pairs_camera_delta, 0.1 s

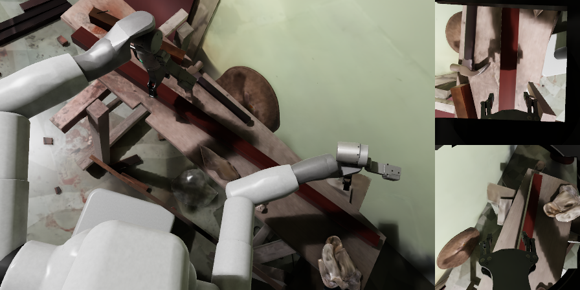R 461 110 984, 36 34 87, -21 94 -27, 72. L -185 -196 913, -2 27 96, -44 86 -25, 72. Camera 960, 32 -21 -92

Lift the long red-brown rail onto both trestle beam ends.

R: position x=+1 y=+15 z=-11 rotation rx=-0.8 ry=-7.7 rz=+9.8 | L: position x=+9 y=+0 z=+5 rotation rx=+0.8 ry=-4.7 rz=+5.3
